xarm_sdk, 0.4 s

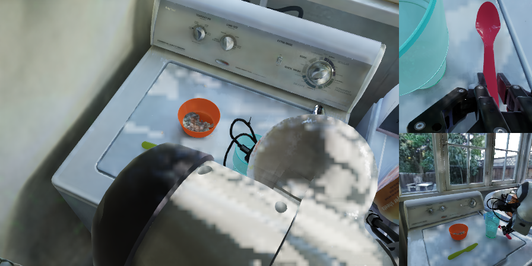R 415 9 26, 53 -9 -84, -15 -99 0, 21. Camera 34 9 839, 48 25 -84, 52 -86 3
arm.set_servo_cartesian([414.9, 9.0, 26.0, 179.7, -32.4, -8.6])
arm.set_gripper_position(200)

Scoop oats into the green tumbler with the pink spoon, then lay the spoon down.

arm.set_servo_cartesian([405.4, -6.4, 100.2, 168.8, -48.7, -11.1])
arm.set_gripper_position(4)
